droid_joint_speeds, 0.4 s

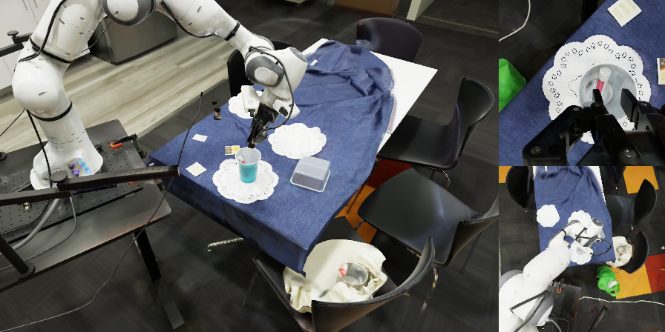R joints -12 43 -15 -90 10 108 -4, 534 -239 188, -37 17 -91, 46 89 -1, 29. Camera 24 -1012 939, 40 61 -68, 84 -54 0

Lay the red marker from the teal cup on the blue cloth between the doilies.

[0.00, 0.04, 0.00, -0.01, 0.01, 0.05, -0.01, 0.67]
